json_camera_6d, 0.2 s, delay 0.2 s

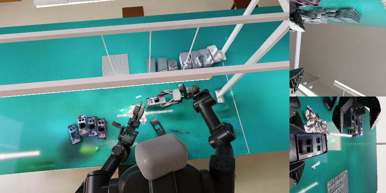R 92 25 1279, -90 20 38, -5 -92 38, 58. L -14 41 1195, 38 -90 21, -20 -30 -93, 72. Camera 1290, -1 -38 -93
{"right": {"position": [0.092, 0.025, 1.279], "rotation": [-0.427, -0.326, -0.844, -0.046, -0.924, 0.381], "gripper": 0.058}, "left": {"position": [-0.014, 0.041, 1.195], "rotation": [-0.906, -0.310, 0.289, -0.196, -0.298, -0.934], "gripper": 0.072}}

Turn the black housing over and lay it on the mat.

{"right": {"position": [0.090, 0.024, 1.278], "rotation": [-0.419, -0.334, -0.844, -0.037, -0.923, 0.384], "gripper": 0.045}, "left": {"position": [-0.014, 0.039, 1.195], "rotation": [-0.907, -0.310, 0.287, -0.196, -0.293, -0.936], "gripper": 0.072}}
